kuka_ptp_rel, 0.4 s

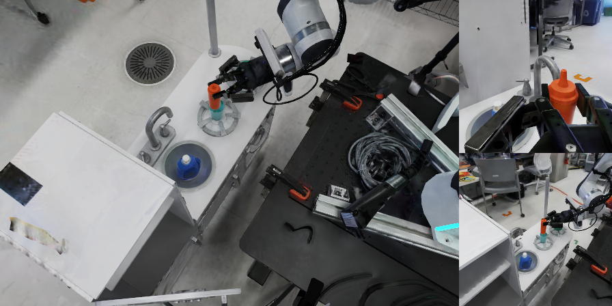R joints -33 73 11 -95 91 111 11, 611 11 188, 57 81 -16, 82 -58 0, 33. Camera 283 408 1081, 20 -29 -94, -82 -57 0

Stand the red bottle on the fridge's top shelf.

PTP_REL {A1 1.95, A2 -9.13, A3 1.31, A4 -9.80, A5 -1.60, A6 0.20, A7 -0.28}
GRIP(0.0)
